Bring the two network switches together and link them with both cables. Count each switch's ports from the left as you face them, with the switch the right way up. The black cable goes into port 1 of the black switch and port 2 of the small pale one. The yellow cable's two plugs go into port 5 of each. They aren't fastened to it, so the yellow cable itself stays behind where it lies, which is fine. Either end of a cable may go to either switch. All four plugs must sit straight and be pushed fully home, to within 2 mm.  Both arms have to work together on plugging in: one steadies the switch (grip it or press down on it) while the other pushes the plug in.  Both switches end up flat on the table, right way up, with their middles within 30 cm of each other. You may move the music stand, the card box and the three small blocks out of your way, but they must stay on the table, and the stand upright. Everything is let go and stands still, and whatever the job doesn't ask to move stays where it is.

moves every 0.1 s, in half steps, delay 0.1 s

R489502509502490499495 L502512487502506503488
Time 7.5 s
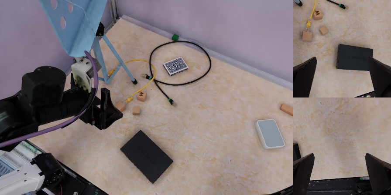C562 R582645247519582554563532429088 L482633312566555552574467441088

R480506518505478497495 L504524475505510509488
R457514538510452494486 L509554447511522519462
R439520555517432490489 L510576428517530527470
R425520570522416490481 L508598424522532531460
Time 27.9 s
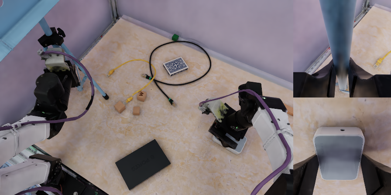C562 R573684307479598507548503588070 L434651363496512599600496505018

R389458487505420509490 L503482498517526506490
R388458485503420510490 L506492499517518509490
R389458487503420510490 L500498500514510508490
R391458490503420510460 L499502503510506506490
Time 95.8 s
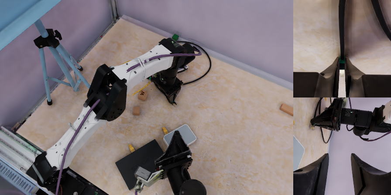C562 R526657297468518593494402517038 L528688346497600497577504564009

L490410487504510491492
R494500522 L465398458503524494492
R487500542 L455360440507540487492
R473500575 L455340436510548481492
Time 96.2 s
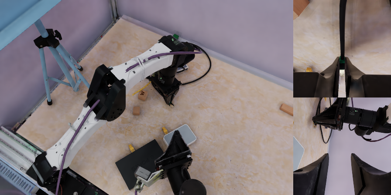C562 R525655299468516593495401515038 L522684339490599491580513559008

R468510594 L465340442514554476492
R474516581 L474382457513546479492
R481520559494498497500 L479428466507538484492
R492524527493498495500 L489460485505524488492
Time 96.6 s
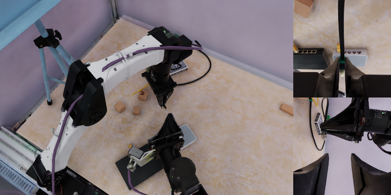C562 R521654312469514594496401514038 L516667330494600495591507540008

R496522514493498495500 L499468498507514487492
R500522504494498497500 L507462508509508483492
R500518504495498496500 L509460508509506483492
R500516504 L510458510511504482493
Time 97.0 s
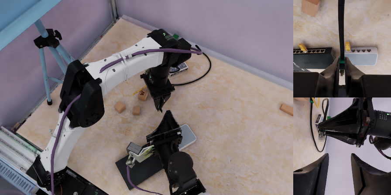C562 R520655313469515594496401515038 L514668328492599493593510536008

R500516504 L513456511511504482493
R500514504 L513458511511502482493
R499508503 L510466510508502486493
L508480507504500491493
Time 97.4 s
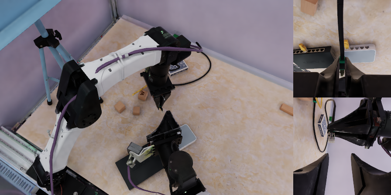C562 R520657313469517593495402517038 L515663329497600498594503534008

L505496502
L504506500
L503506498
L502506499
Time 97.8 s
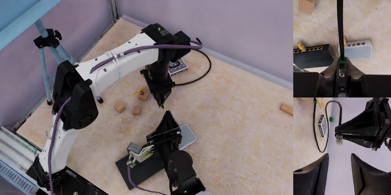C562 R520657313468517593494402516038 L516662329500600499594501534008

L502506499
L501506502
L501506502
L501506502
L502506499
L500506500
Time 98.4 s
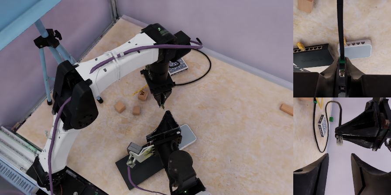C562 R520657313468517593494402516038 L516662329500600498594500534008

L500506500
L498506501
hold
hold
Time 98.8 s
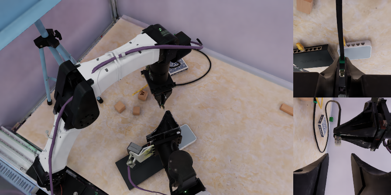C562 R520657313468517593494402516038 L517663329500600498594501534008

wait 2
R498502508
R495504516499500503500
R495506524
R494510526
R496512525
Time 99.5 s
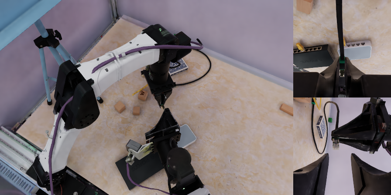C562 R519657316468516593494401515038 L517663329500600498594501534008

R493514525
R492514523
R490514524
R495512516
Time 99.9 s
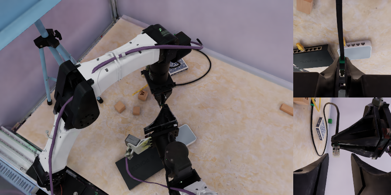C562 R518658320469516594494401515038 L517663329500600498594501534008

R498510508
R501508502
R500508500
R500508500
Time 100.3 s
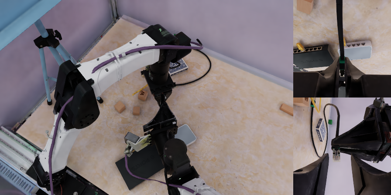C562 R518658321469517593494401516038 L516663329499600498594502534008

R500508500497500504494
R500506500497500504494
R500506500497500504495
hold
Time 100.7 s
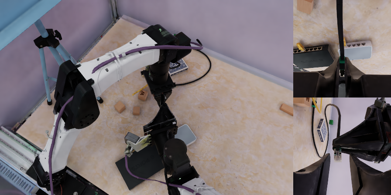C562 R518659321468517593495401516033 L516663329499600498594502534008

hold
hold
R500500500500500500492
R500500500500500500492
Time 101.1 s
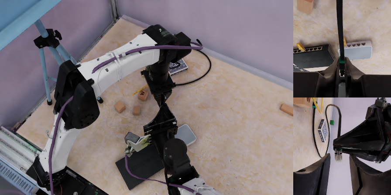C562 R518659321468517593496402517032 L516663329499600498594502534008

R500500500499500498494
hold
hold
hold
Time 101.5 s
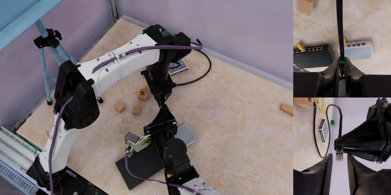C562 R518660321468518593496402518026 L516663329499600498594502534008

R500494500502500499473
R500494500503500501473
R500494500503500501483
R500496500502500499489
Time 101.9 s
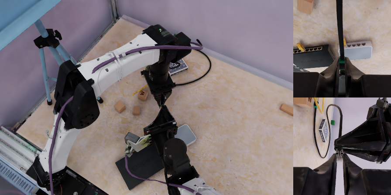C562 R518659321468518593496402518011 L516663329499600498594502534008

R500496500502500499489
R500496500502500499489
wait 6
L500498500502500499523
L500498500502500499523
L500498500502500499520
L501496502
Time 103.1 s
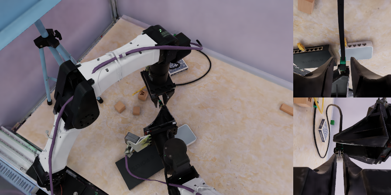C562 R518659321468518593494402517011 L516664329498600497594502534030

L504494503
L504496503
L502498503
R500498500493502529490 L502500503
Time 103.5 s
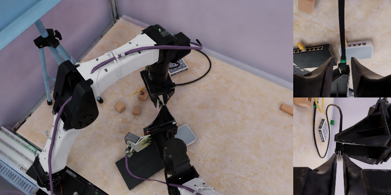C562 R518659321468518593494402517011 L516663329499600498594501534030

R502500499487504554490
R503498501474508593490
R503494501468508622490
R503492501462510641490
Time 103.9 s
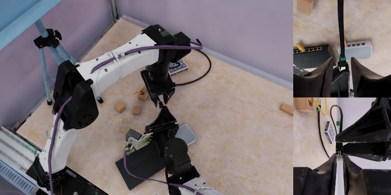C562 R518662321467517593523406526011 L516663329500600498594501534030

R497482499462510652490
R495476498463510654490
R491472496465510653490
R491472496468508639490
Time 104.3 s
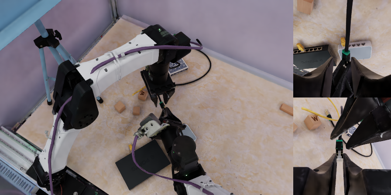C562 R519663322465511593577447535011 L516663329499600498594501534030

R492474493472506626490
R491480492481502589490
R492486491488500557490
R491494489493498532490
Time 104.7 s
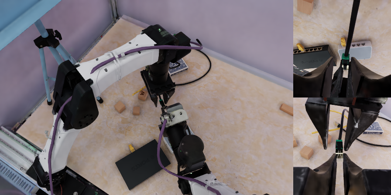C562 R519659323466503594594492534011 L516663329499600499594501534030

R494498490495498516490
R496502489496498509490
R499504489497498506490
R499504489
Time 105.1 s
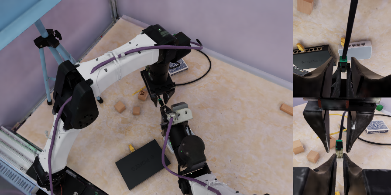C562 R518659323466502594594499534011 L516663329499600499594501534030

R500502491
R500496496
R500492500
R500490500
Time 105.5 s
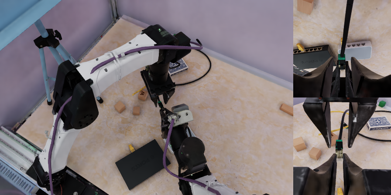C562 R518661321465504594594501535011 L516663329499600499594501534030

R500490500
R500494500
hold
hold
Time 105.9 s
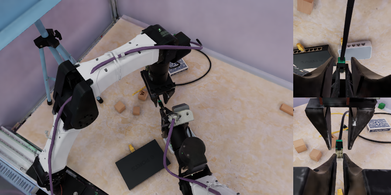C562 R518659322465502594594501535011 L516663329499600499594501534030

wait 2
L502500495492500498500
L501500490486500496500
L501500490486500496500
L502500492486502496500
L502500495490502499490
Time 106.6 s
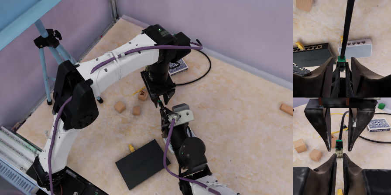C562 R518659322465502594594501535011 L517663328501600496594501534030

L501502497492502498490
L502504499493502499492
L502506499493502499500
L500506500
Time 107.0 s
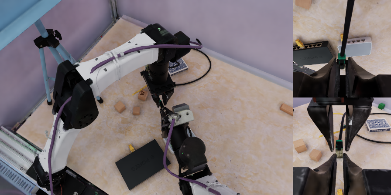C562 R518659322465502594594501535011 L517661328502600495594500534020

L500510500
L499514498497502502480
L499514498497502502480
L500508500498500501488
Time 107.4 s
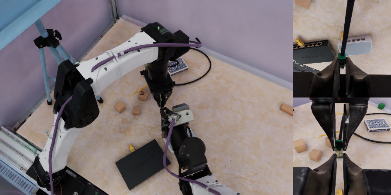C562 R518659321465503594594501535011 L517662328502600493594501534012

L500506500501500502489
L500506500501500502489
L500504500501500502489
L500504500
L500504500
R501500502500500500514 L500504500
R501500502500500500513 L500504500
R501498502500500500512 L500504500
R501500502
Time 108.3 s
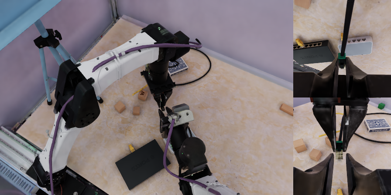C562 R518659321465502594594501535023 L517663328501600492594502534012

R498502501
L498496501
L498496501
R505502488 L501496502
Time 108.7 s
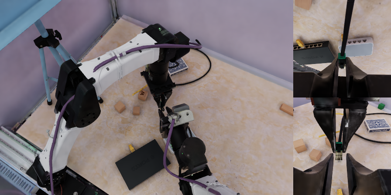C562 R518659321465502594594501535023 L516664328500600492594503534012

R509502475 L503494501
R514502460 L503492501
R517496449 L501492502
R514480464 L501492502
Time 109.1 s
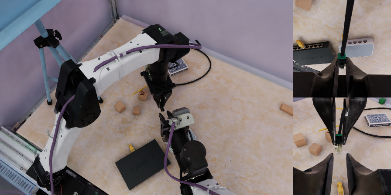C562 R520663317465506593594501535023 L516664328500600492594502534012

R507472480508500502500 L501492502
R503476494508500502500 L501492502
R503486494 L501492502
R503490494 L501494502
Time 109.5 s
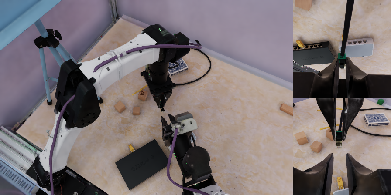C562 R520660315465503594594500535023 L516664328500600492594502534012

R503494494 L502492499
R503494494 L502494499
R503490496 L503494501
R502490499 L501494502
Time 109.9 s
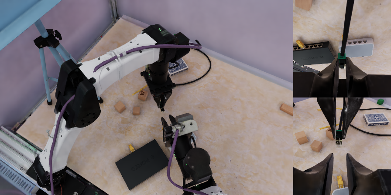C562 R521660315465503594594500535023 L516664328500600492594502534012

R500494500 L501494502
L501494502
R500504500 L500494500
R500506500 L500496500
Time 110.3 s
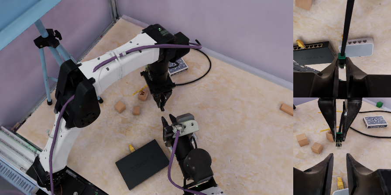C562 R521659315465502594594500535023 L516663328501600492594502534012

R500506500
R500504500
R500504500
R500504500
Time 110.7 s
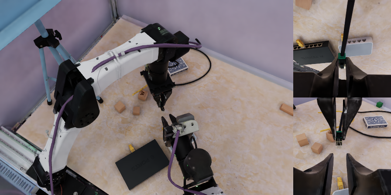C562 R521659315465502594594500535023 L517663328501600493594501534012

R500504500
R500504500
R500504500
R499506487494492490500
R498506471493484479500
R493510439486464455494
R490508414483448436494
R485514396478436420490
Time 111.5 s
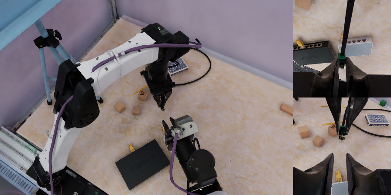C562 R521657309456510589588488545018 L517663328501600493594501534012

R482532386473430412494
R478562388465426405492 L492506491498498501490
R480580394460426401500 L486512483500494500490
R479576413460424401500 L470522464501488502490
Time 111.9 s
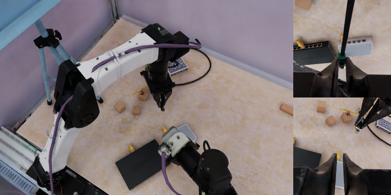C562 R521656296441537572561461570008 L515664327500600492594502534012

R479570418461424403500 L461522451504482500490
R481566421461422403500 L459522447509478500490
R487576425460424401500 L463524447512476498490
R499590425458426397491 L471532452512476498490
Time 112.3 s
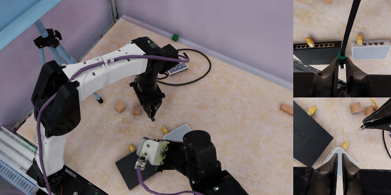C562 R515658291444569546514453587008 L506667318498600493591504541012

R511592425460428396491 L471544457511476499490
R518584435465436405500 L481546470511480499490
R526576444469442412500 L486548480508482498490
R530562456477456430500 L499538494508488498490
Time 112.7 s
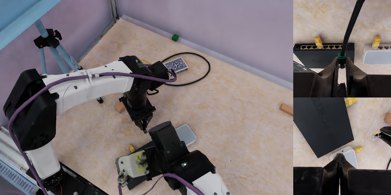C562 R512669285467592521468469589000 L500673310499600496587503549012

R531548466480466445500 L504532500505492497490
R527530475486480462500 L506520503503496498490
R521514484489488476500 L505514502
R513508486491494484500 L503510501
